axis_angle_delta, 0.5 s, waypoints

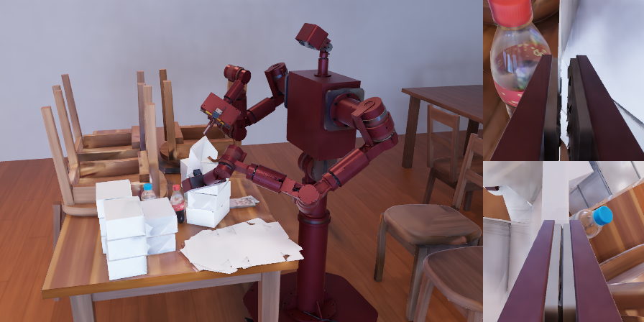R 463 -73 365, 69 29 -66, 70 -50 51, 0. L 545 32 183, 16 -84 -51, -98 -19 1, 2. Camera 949 1677 903, -32 -88 -34, -94 34 0

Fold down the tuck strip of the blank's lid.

right position: 2.2 -1.5 -0.7; rotation: 0.08 0.99 0.09 0.3
left position: 0.0 0.0 0.0; gripper: 0.0
